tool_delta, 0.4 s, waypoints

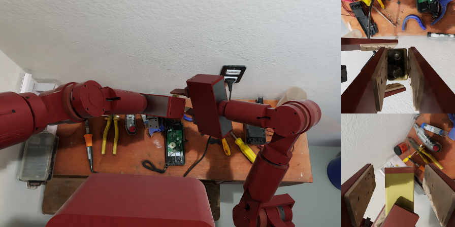R 22 624 261, -68 62 40, 25 71 -66, 43. L -3 610 240, 43 85 30, -89 36 26, 15. Camera 912, 0 94 34, 100 0 0

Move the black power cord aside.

R522512484500502493499 L500509472499502505485
